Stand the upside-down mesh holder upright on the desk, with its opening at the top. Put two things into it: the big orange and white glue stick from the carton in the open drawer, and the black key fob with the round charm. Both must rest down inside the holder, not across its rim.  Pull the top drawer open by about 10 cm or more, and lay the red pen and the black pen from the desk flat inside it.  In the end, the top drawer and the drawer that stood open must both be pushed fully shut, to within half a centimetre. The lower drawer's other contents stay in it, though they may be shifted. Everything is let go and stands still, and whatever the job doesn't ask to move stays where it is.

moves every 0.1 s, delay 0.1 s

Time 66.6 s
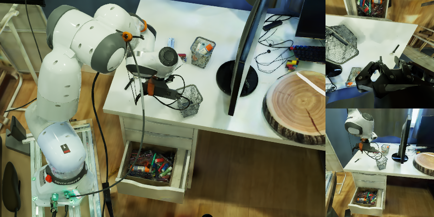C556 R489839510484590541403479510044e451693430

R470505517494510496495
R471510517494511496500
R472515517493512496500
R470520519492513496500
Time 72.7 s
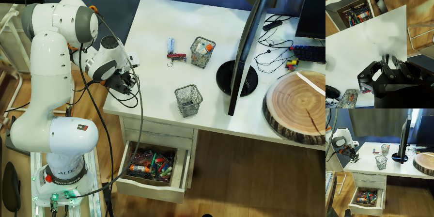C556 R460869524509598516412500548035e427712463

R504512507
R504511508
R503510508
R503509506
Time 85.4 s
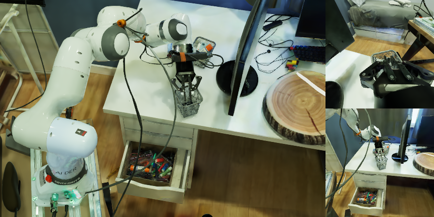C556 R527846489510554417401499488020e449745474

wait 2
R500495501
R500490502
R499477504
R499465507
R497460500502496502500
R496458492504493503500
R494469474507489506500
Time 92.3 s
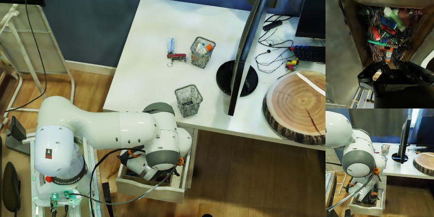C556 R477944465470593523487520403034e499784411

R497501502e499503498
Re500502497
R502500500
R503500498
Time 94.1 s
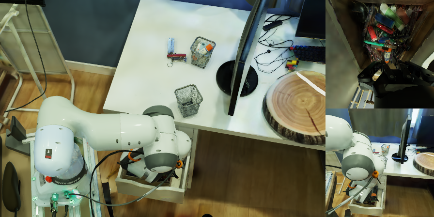C556 R476949463470593520485516403034e498788410

R499514505498503502500
R499514505
R498514504
R498512503
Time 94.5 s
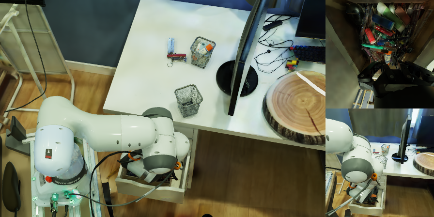C556 R477952464470593520481515403034e497791411

R498513501
R498513501
R497512500
R497511500
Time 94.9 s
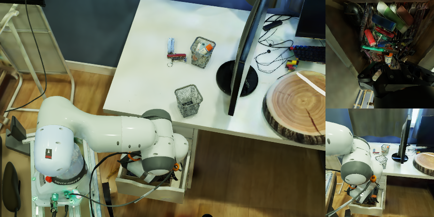C556 R477954465470593520481515403034e496793411

R497511500
R499508500
R499507501e497504506
R499507501e498503506
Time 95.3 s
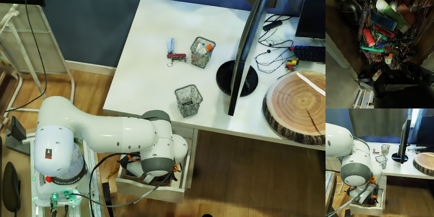C556 R476955464470593520481515403033e495795411

R499506501
R500506500
R499506500
R499506500
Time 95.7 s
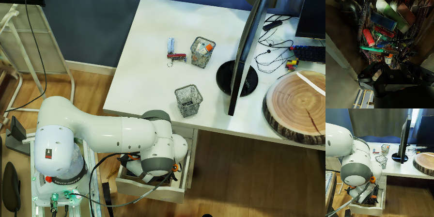C556 R476955464469593520481515403033e495794411

R500506500
R500506500499499500467
R499506500499499500467
R500506501499499500469
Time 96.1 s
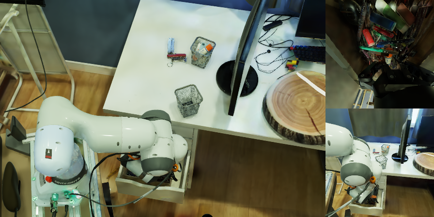C556 R476955464469593520481515403028e495794411

R499506501499499500476e497503507
R499506501499499500476
R499506501499499500476
R499506501
R499506501
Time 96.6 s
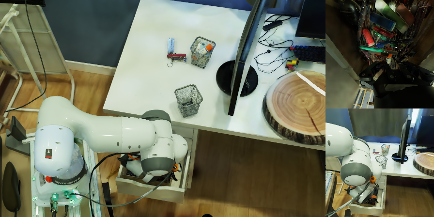C556 R476955464469593520481515403025e496794411

R499506501
R499506500
R499506500
R499505500
R499502500
R499499500
R498490500
R497481500
R497465498
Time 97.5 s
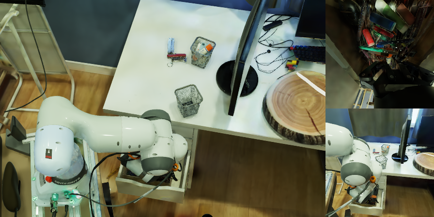C556 R476955464469593520482515403025e496793411

R497449495
R498433489
R498422484
R497420481
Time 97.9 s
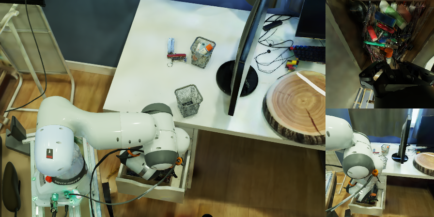C556 R476944465469593521482516403025e498783413

R496421479
R495434482
R494446485
R494462489
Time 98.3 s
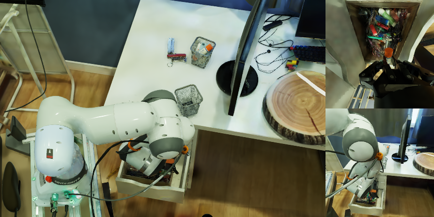C556 R476928461469593519483514403025e501769413

R495474492
R496482494
R497486496
R498487497
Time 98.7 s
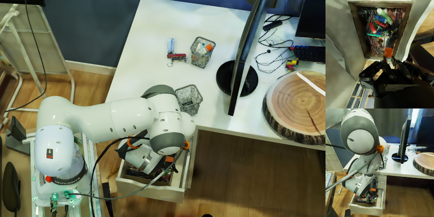C556 R475925459468593518483513402025e502763413

R499487498
R500489498
R501491498
R501495499
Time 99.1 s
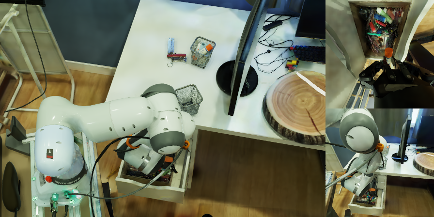C556 R475922459469593520482514403025e502762413

R500498500
hold
R499502501
R500503501
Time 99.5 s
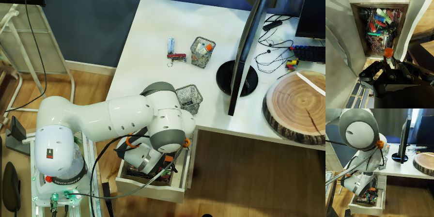C556 R475921459469593519482514403025e501760413

R500503501
R501503501
R501503501
R501502501
R501502501
R501502501
R501502501
R501502501
R500502501
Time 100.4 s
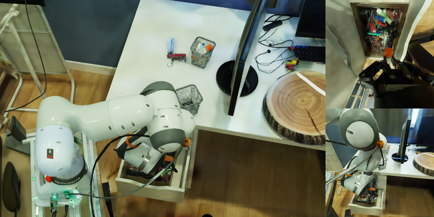C556 R475921459469593519482514403025e501760414

R499502501
R499502500
R499502500
hold
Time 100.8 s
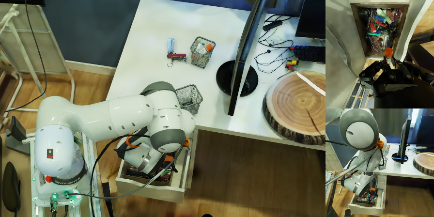C556 R475922459469593519482514403025e501760414

hold
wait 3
R503494499499501499490
R505488497498502498490
R512473492496505494490
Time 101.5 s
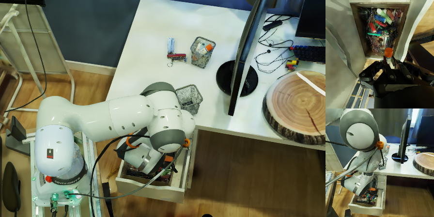C556 R475922459469593520482514403025e501760415

R518458487493507491490
R524440482489510488490
R528425481486512486490
R531415480484513485490
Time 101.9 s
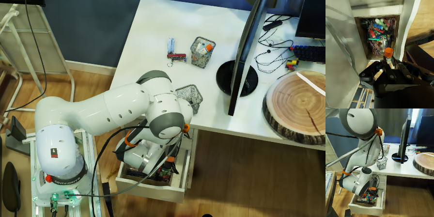C556 R481915456478596518475513404025e498752423

R520431485487510489490
R519429483488511489490
R520429483488513488490
R525425480486515487490
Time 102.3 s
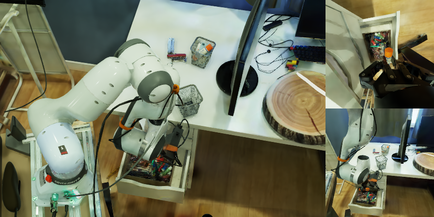C556 R491896453494599508466505406025e484729438

R528419489485516486490
R527416497485516486490
R527414504485516485490
R525415508486517486490
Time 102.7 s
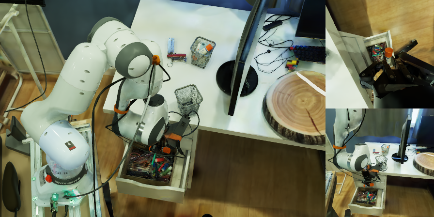C556 R501879452508600496455500411025e469713443

R523417509487517486490
R522420510487518487490
R523422509488518487490
R525424510488518487490
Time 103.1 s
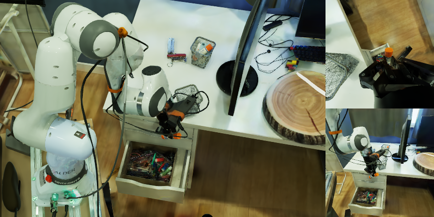C556 R512857456523595480443497418025e447699443

R527427512488517487490
R529428514488517487490
R527438523488516487490e488493492
R524448531488516486490e491504510
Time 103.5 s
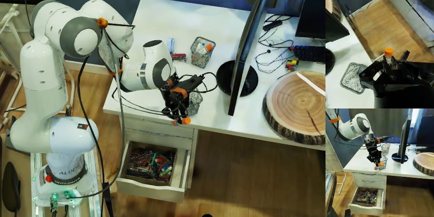C556 R522837460533588465430498429025e437693439

R518465539488515487490
R512480544488513488490
R508493546488512490490
R505506547489512491490
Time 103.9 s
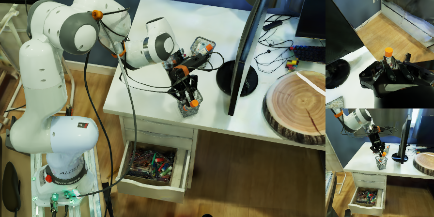C556 R529824471539579454422502438024e434695443

R504513548489512492490
R503515543490512493490
R501526537491511495490
R500534530493509496490
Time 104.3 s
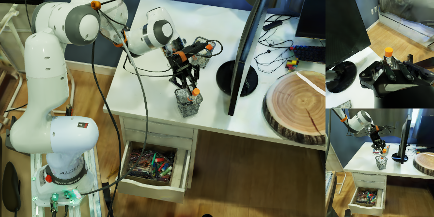C556 R532826484543571444417506444024e433707457

R498536522495508498490
R496536513496507500490e513536523
R494533506498506502490e514527515
R492529503499506504490
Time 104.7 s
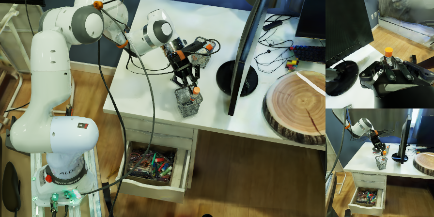C556 R534835491545565439416508446024e433719467

R492523501500505504490
R490519502500505504490
R489516503501505504490
R488516503501505504490
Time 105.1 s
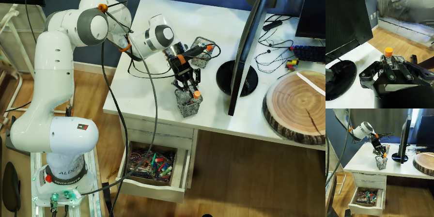C556 R535841490545564438415508447024e436723470

R488516503501504505490
R488517502501504505490
R488517502501504505490
R489515502502504505490
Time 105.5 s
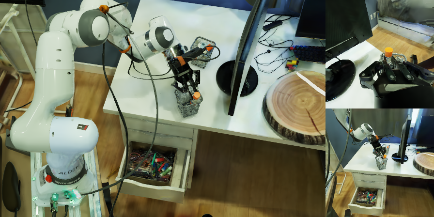C556 R535843491545564437415508447024e436725471

R489512502502504504490
R489510503502504504490
R489509503502504504490
R489508503502504505490
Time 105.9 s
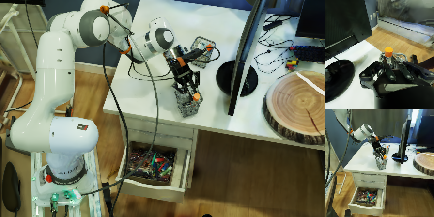C556 R535845490545563437415508448024e436726471

R488508503502504505490
R490506502501503504490
R493503500500502503490
R496500499
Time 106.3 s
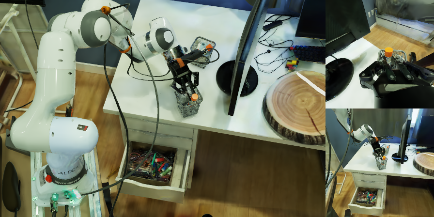C556 R533847492541566437414507450024e437727471

R498499498
R499498498
R500498499
R500499499
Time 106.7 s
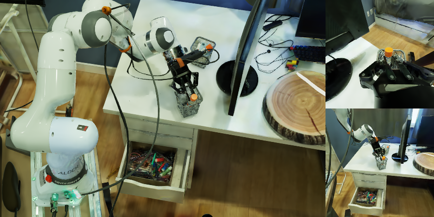C556 R532847491540566437413505451024e437727471

hold
hold
hold
R500500500500500500514
R500500500500500500509
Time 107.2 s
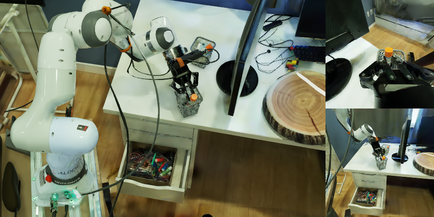C556 R532847491540566436413505451024e437727471

R500500500500500500509
hold
hold
hold
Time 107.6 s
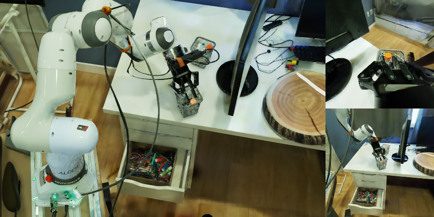C556 R532847491540566436413505451033e437727471

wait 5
R499495501
R498490502
R497477503
R495465504
R493458498503503502500
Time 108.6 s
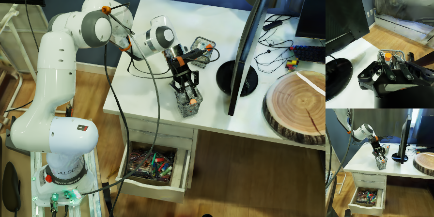C556 R532845492540566436413505451033e437726470

R491455492505505503500
R489466476508510506500
R487479462511514509500
R486492450513517511500
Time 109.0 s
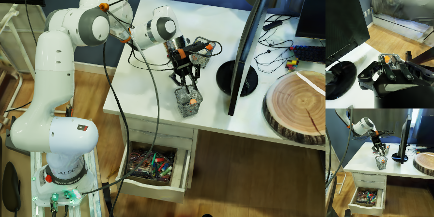C556 R531834490532571437409504459033e438718465

R486500445515518512500
R488502458512513509500
R488504461514512508500
R486505461515513508500
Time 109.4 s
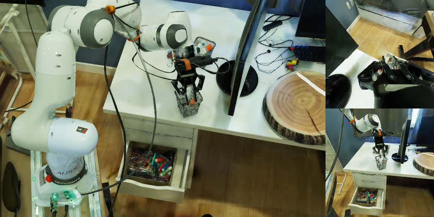C556 R530834477515578439404498474033e442711459

R487505470513510506500e511473469
R488506466514512507500e514474466
R487508465516515508500
R484517464518517509500
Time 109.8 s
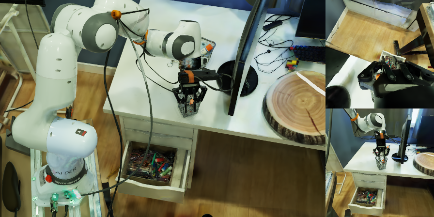C556 R528836467501584446401493486033e447706453

R485523464518519510500
R484531469518519510500
R485537474517519509500
R488529483513513505500
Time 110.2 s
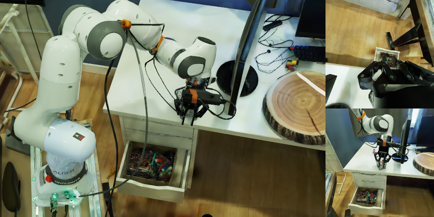C556 R524844456479591465402480506033e454704446

R490532484512513505500
R491536484512514505500
R493530487509512504500
R495535481509513504500
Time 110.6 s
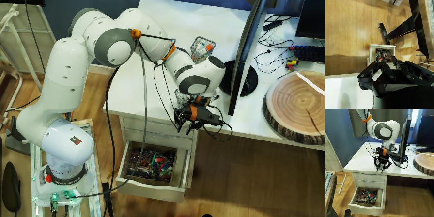C556 R520851453468592478405471516033e460706443

R495539478510515505500
R496532483509512503500
R496536478509513504500
R495538477510515505500
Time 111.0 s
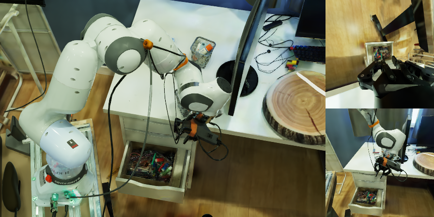C556 R518860448459591492411462525033e468710440

R497531482507512504500
R497536478507513504492
R498539478507514504492e533523480
R497536481506513503494e530522481
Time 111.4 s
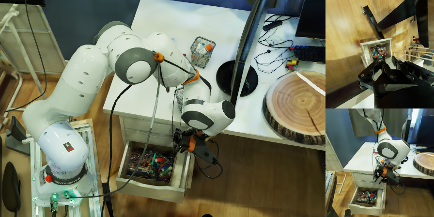C556 R516870443452587509419452533025e477716436

R497541477506514503493
R498544474506515502493
R497545474505515501495
R496548472505515501493
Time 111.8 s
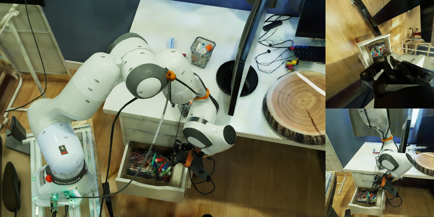C556 R514878439450584522426446539018e484721430

R495550471504515501493
R494551471504516502493
R494552469504516502494
R494553468504516502493
